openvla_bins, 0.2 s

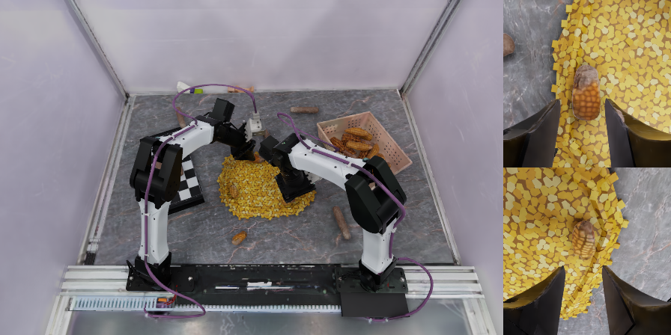R 115 87 970, 27 44 86, 31 80 -51, 37. L 5 -51 1062, 79 25 56, 12 83 -54, 40. Camera 959, -4 -49 -87

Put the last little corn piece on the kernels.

118 133 125 118 122 126 149 121 116 120 124 117 124 190
